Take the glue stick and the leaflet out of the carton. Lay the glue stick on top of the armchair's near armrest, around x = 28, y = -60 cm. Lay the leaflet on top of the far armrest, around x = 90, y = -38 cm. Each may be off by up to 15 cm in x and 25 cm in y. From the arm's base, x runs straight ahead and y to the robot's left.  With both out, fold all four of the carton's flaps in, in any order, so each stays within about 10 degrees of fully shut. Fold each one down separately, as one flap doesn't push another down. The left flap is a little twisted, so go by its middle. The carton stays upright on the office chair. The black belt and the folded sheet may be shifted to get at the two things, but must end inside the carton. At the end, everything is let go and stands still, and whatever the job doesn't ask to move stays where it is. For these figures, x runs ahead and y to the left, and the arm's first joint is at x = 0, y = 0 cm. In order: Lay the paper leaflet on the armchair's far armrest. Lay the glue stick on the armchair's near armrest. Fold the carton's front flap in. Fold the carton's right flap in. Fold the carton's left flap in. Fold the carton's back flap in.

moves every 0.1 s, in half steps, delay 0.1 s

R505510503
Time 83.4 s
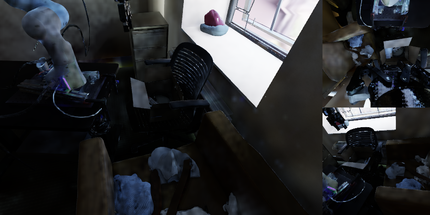C543 R462572450507598481499519598089e339486456

R511518506
R527542516499498496492
R538560524501496494492
R552586532501496492484
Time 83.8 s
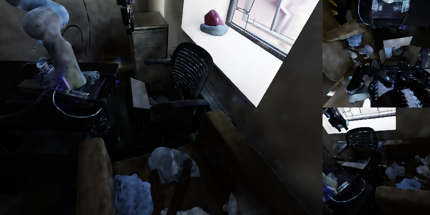C543 R465578452509598482498518598084e344484456

R560598535501496492491
R567606538499496492483
R567606538498496490490
R567604538498494490482
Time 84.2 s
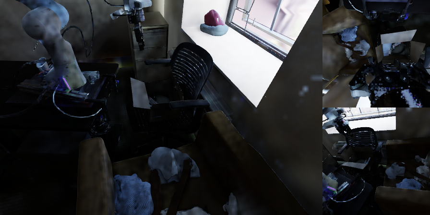C543 R478601460516597482496519598061e367480457

R567604538500494490490
R569604536500496490483
R569604538500496490491
R569604540500494490482
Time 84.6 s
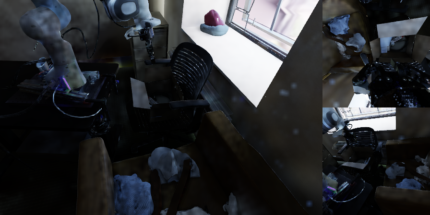C543 R491623468522596484493518598042e396483456

R571604539500494490490
R571606535498496490482
R569606540498496490491
R569604541500494490482
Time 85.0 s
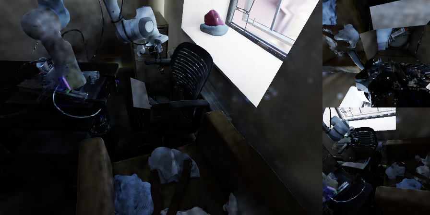C543 R504645477529595484490519598022e423497455

R569604538500494490490
R564608530500494490482
R557610529500494488491
R542602520501496492490
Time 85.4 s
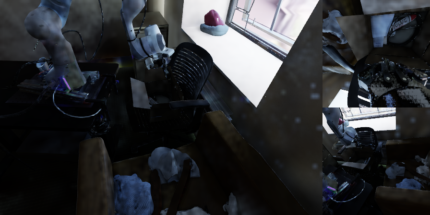C543 R516668483535592486487520597002e440515461

R532592511
R523586502
R518588499
R510594496
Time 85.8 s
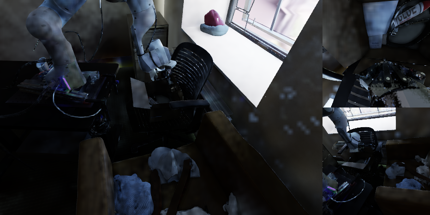C543 R520687484537592486487520597000e449533465

R509592494
R507584493
R507578493
R506554497
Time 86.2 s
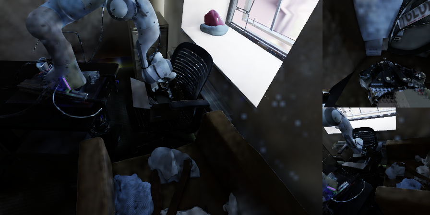C543 R521705482537592486487520597000e453548465

R506534501
R506510501
R504502501
hold
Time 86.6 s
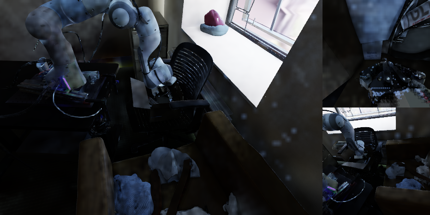C543 R521709482537592486487520597000e454554464

hold
R500512500
R498524500
R498538502502502498500
R500542502
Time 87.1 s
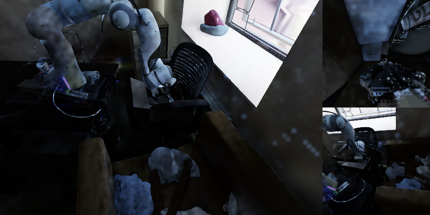C543 R521713483537592486487520597000e454557464

R504538501498502498500
R504536499
R502528500494502499500
R502522498493502497500
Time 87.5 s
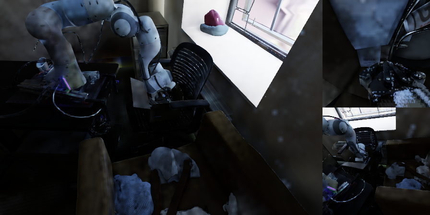C543 R521720482538591484489522597000e454564465

R502514498491504497500
R502508498492504499500
R501504494492504499500
R501502492492504499500
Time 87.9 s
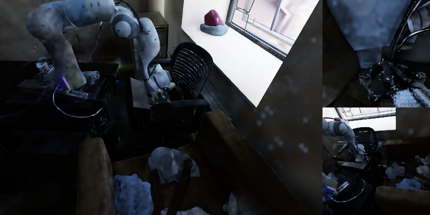C543 R522722481539590478492528596000e454566466

R500496490492502499500
R500490490494502499500
R500478490
R500470490
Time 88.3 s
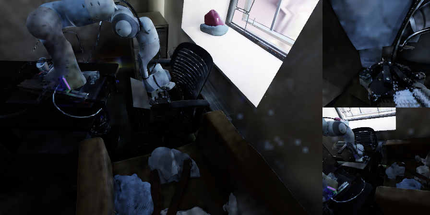C543 R522720479539588473493531595000e453564467

R499466492
R499466492
R498466490
R500466490
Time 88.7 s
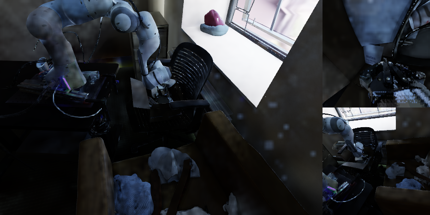C543 R522714479539588473493531595000e454559467

R497474496
R496482503
R494488513
R493488521
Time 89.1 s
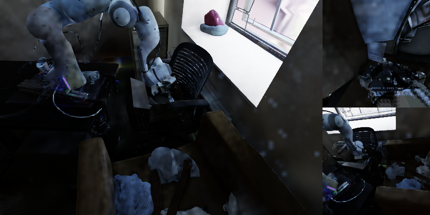C543 R522709479539588474493531595000e453554467

R499494508500500498540
R502502489500500498540
R506510475500500498540
R506514477499500496540
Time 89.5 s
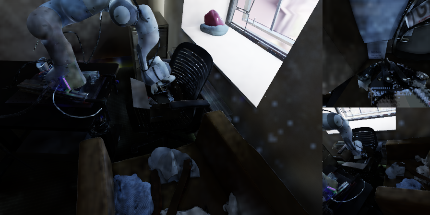C543 R522709479540588473494532595017e453553468

R509514480501500494540
R507514483501500494540
R509512482499500496540
R508510485500500498538
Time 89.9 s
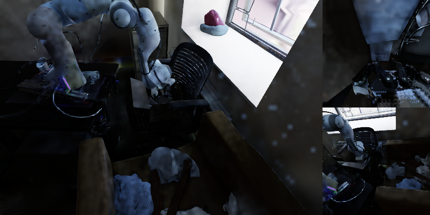C543 R524711475543586473495532595055e454555467

R505506491502500498529
R502502498502500500519
R500502500500500500510
hold
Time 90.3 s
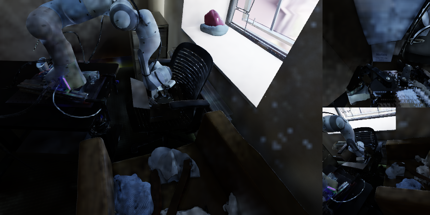C543 R524712473543586473495532595089e454557466

hold
hold
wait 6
R502508498
R503516495
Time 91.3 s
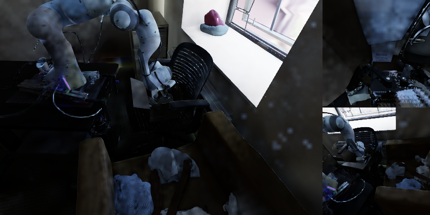C543 R524713473543586473496532595089e454558466

R505528493500502500500
R505532491502504500500
R505526495
R504520499
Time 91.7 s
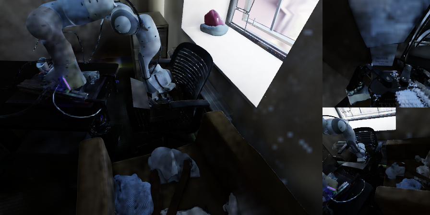C543 R525718471543586472497532595089e454562466

R503514504
R500514502
R498510500
R496506501
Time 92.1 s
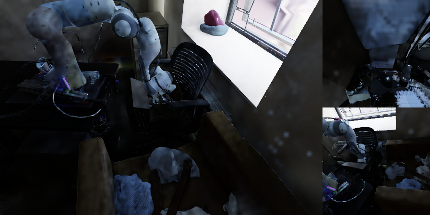C543 R526721471543586472498532595089e454566465

R494504501500500502460
R494504501500500502460
R496504501500500502460
R498502500500500500469
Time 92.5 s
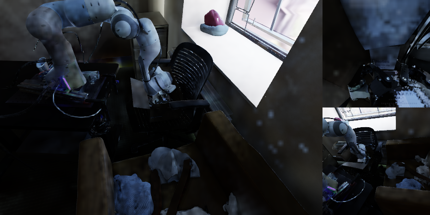C543 R525721472543586472497532595074e454566465

R500500500500500500471
R500500500500500500471
R500500500500500500471
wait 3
R498488502
R497478505
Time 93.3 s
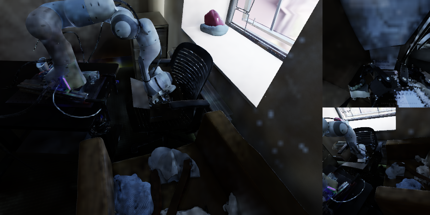C543 R525721472543586472497532595073e454565465

R495460507
R495450507
R491436506
R488426502
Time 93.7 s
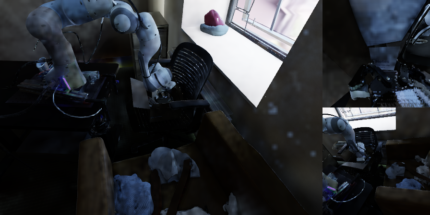C543 R524712473543586473497532595073e453555465

R482398501
R478378502
R475362498
R475362494
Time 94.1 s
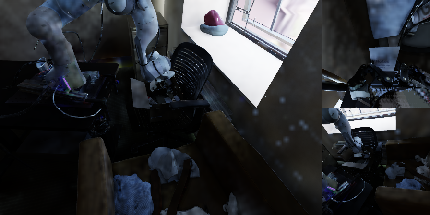C543 R521689474543586473497532595073e449535465

R482368477
R488374463
R501384441500498502490
R507388430500494502490
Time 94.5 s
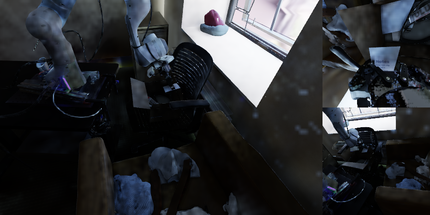C543 R520662467544586472496533594073e439513461

R516402421502494502490
R523414417502496502490
R537436417500496502490
R550450421500494500490
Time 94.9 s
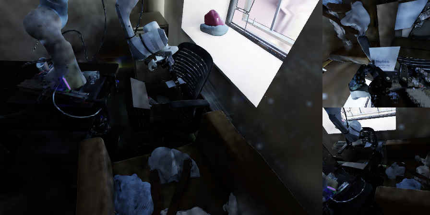C543 R525644449544586474492533594073e432504452

R568468420502494500490
R581482414502494500490
R597504413502494502490
R607514422502494500490
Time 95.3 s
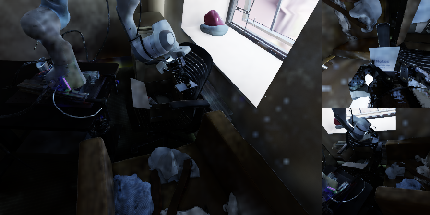C543 R541640430545586475488533594073e435508442

R611516423
R609516420502496500490
R609516420502494500490
R609518420502494500490
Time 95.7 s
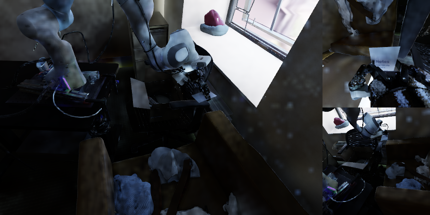C543 R560643415546586477485532593073e441521431

R593524434
R579528451502496500490
R561534466
R551542465
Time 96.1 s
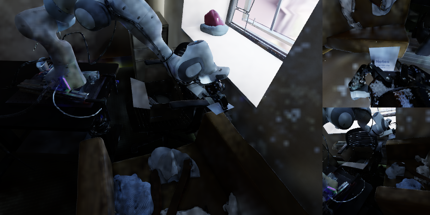C543 R578650400546586480482532593073e446543421

R539552476
R534556484
R525546490
R519534493
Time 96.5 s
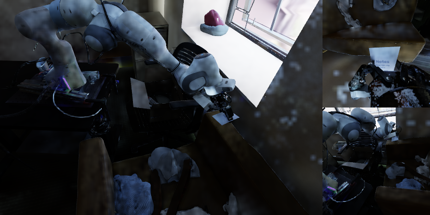C543 R583662396546586480482531593073e448559421

R512518498
R508512501
R505504503
R505498503
